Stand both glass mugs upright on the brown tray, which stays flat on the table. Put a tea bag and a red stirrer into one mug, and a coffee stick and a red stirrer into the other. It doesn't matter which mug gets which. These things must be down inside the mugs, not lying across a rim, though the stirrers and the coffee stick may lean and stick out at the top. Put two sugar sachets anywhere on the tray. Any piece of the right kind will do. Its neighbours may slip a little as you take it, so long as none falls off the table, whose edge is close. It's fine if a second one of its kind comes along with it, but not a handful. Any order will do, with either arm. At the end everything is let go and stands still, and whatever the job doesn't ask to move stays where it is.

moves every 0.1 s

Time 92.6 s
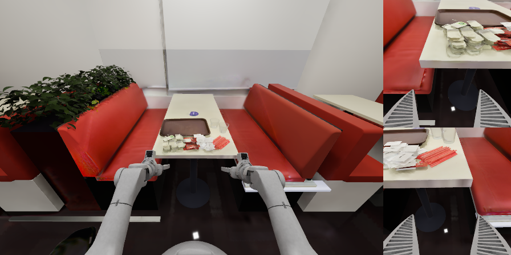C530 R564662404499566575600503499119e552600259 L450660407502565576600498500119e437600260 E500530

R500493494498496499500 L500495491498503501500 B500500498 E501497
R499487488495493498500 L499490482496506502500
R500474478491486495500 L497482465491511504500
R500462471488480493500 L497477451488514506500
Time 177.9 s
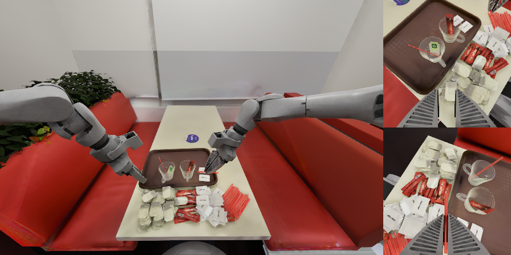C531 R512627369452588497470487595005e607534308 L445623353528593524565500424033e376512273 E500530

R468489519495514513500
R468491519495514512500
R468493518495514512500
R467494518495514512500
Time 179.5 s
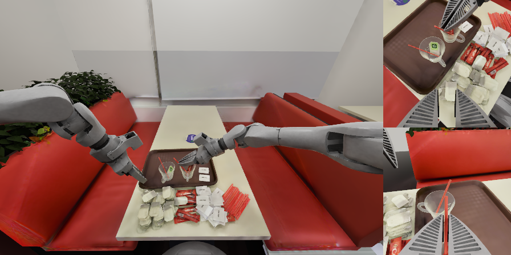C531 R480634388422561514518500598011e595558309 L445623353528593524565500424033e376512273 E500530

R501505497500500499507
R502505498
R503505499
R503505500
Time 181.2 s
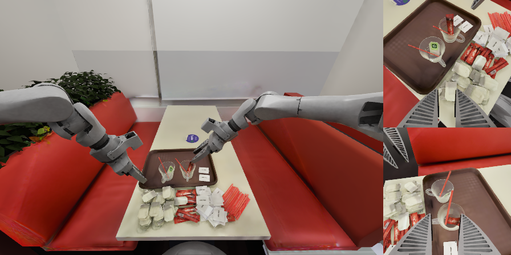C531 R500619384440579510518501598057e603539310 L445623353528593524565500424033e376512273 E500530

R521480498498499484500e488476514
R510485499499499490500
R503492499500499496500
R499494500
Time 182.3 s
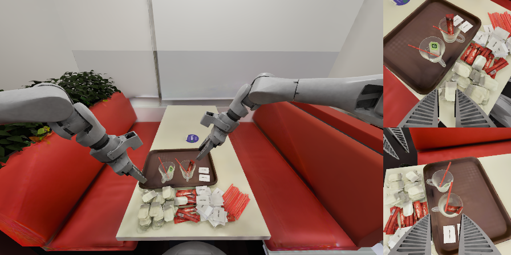C531 R505614383451586509517500599059e600533314 L445623353528593524565500424033e376512273 E500530

hold
hold
hold
hold
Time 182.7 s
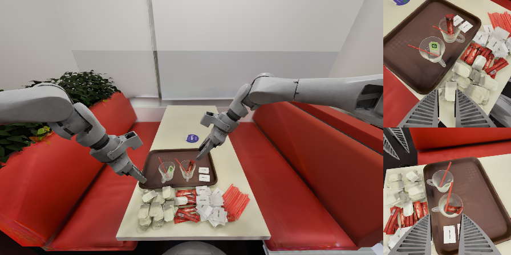C531 R505614383450586509517500599059e600533314 L445623353528593524565500424033e376512273 E500530

hold
hold
hold
hold
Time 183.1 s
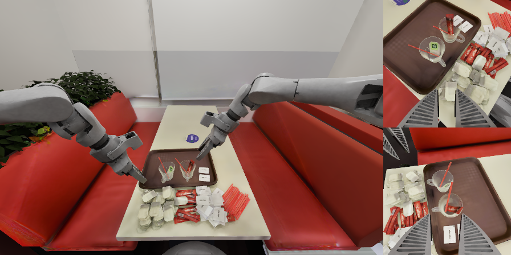C531 R505614383450586509517500599059e600533314 L445623353528593524565500424033e376512273 E500530

hold
hold
hold
hold
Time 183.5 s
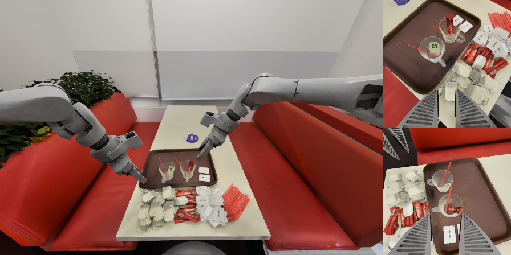C531 R505614383450586509517500599059e600533314 L445623353528593524565500424033e376512273 E500530

done
